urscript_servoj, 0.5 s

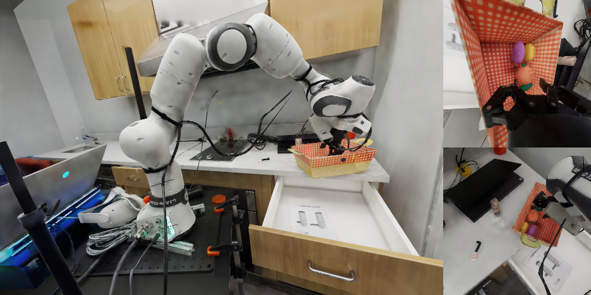R joints -4 35 20 -98 26 132 -9, 638 264 271, -7 51 -86, -5 86 51, 63. Camera 268 -541 573, -11 96 -27, 99 8 -13
servoj([-0.0627, 0.6119, 0.3561, -1.7139, 0.4515, 2.3004, -0.1512])
rq_move(72)

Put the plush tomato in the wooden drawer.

servoj([-0.0725, 0.6608, 0.3871, -1.7458, 0.4880, 2.3971, -0.2162])
